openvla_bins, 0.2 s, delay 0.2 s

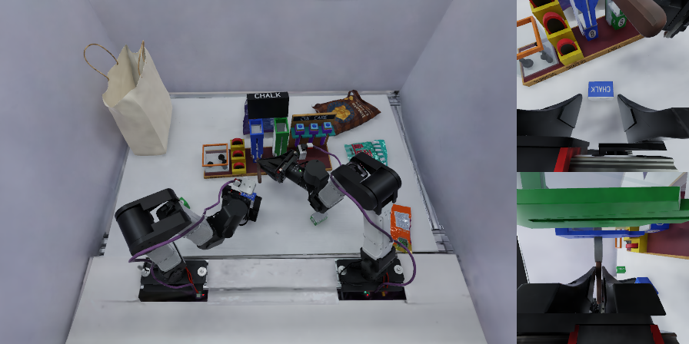R 12 -33 957, -78 -54 31, 0 50 87, 12. L -44 95 1004, 32 -54 78, 93 32 -16, 72. Camera 954, 0 -49 -87

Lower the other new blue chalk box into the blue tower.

128 128 128 128 128 128 0 128 129 132 127 127 128 229
